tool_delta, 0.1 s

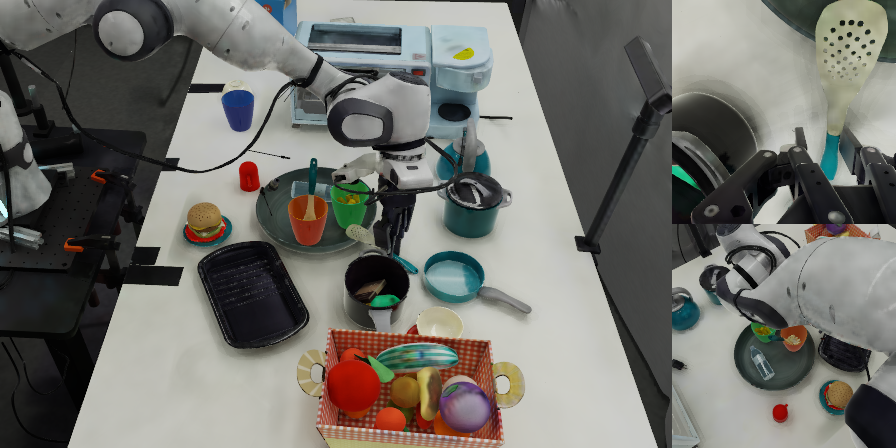R 110 946 926, -5 96 -29, 48 28 83, 34. Camera 975, 0 68 73, 100 -1 0

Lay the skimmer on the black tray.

R493510507496500502501
